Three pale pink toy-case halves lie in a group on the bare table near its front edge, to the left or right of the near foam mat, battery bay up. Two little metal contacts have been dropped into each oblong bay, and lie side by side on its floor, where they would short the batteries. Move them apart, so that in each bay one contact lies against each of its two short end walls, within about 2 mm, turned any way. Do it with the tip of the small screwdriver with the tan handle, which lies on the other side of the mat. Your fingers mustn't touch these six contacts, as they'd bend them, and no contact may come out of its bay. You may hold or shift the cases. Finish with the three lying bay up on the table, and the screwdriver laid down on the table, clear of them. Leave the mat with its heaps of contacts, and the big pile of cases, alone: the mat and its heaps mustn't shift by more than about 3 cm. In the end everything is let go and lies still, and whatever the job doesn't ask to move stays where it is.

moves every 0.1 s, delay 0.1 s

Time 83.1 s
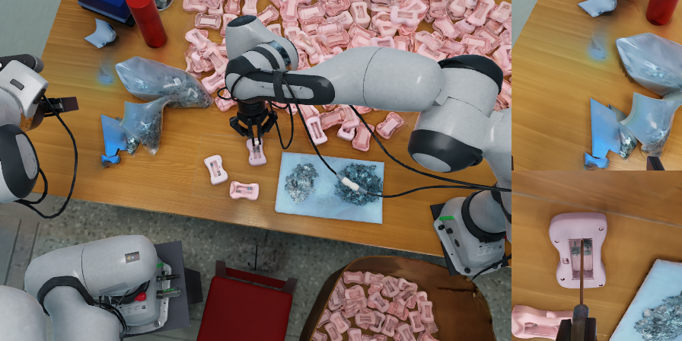C574 R501773350510587452599497514013e589669325 L391702345491588547599502515090e428660199

R501498499
R501498499
R500498498
R500498498
R502498493499500499490
R503498489499498499490
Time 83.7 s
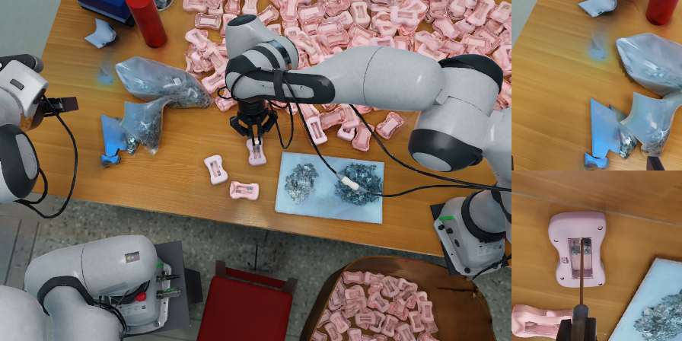C574 R501773350510587451599497514013e589669325 L391702345491588547599502515090e428660199

R504498486499497498490
R504498484499497498490
R506498484499496497490
R506498484499496497490
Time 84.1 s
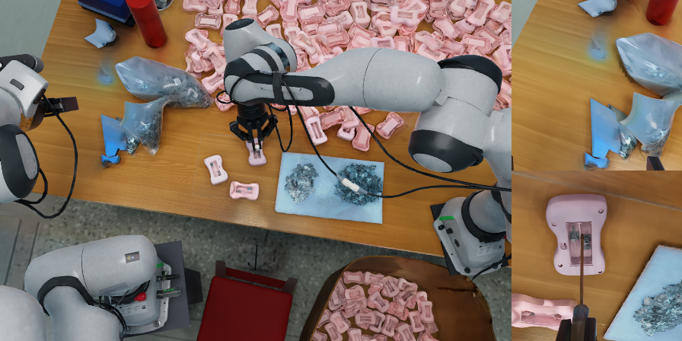C574 R501773345512585449599496516013e589669324 L391702345491588547599502515090e428660199

R506498489500497498490
R504499495502498498490
R504499499502498499490
R504499500502499499490
